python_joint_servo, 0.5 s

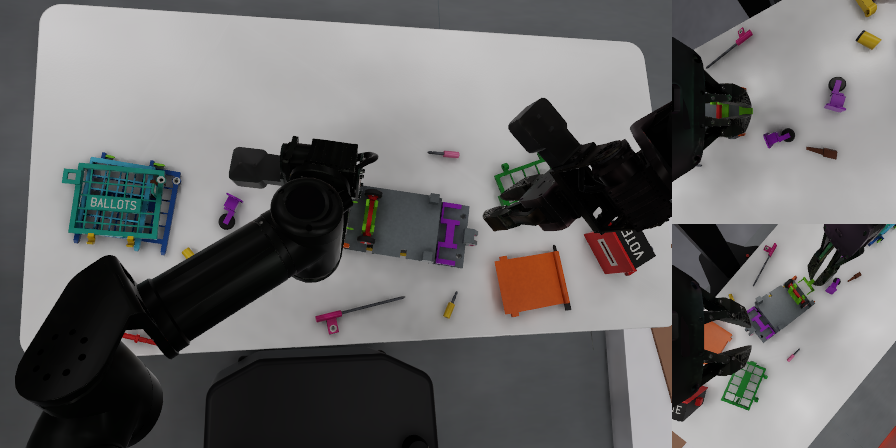R joints -70 -42 64 -89 -113 89 -43, 440 -194 150, 11 7 -99, 66 -75 1, 37. L joints -55 26 -74 -89 165 -45 72, 452 56 37, -5 -20 -98, 98 -18 -1, 13. Camera 300 194 843, 15 -18 -97, -3 -98 18
right.servo_j([-1.218, -0.733, 1.109, -1.558, -1.980, 1.558, -0.746])
right.gripper.move(0.037)
left.servo_j([-0.953, 0.462, -1.286, -1.558, 2.883, -0.792, 1.265])
left.gripper.move(0.013)

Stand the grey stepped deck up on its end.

right.servo_j([-1.471, -0.611, 1.582, -1.660, -1.119, 1.354, 0.276])
right.gripper.move(0.036)
left.servo_j([-0.927, 0.454, -1.248, -1.557, 2.839, -0.783, 1.291])
left.gripper.move(0.000)
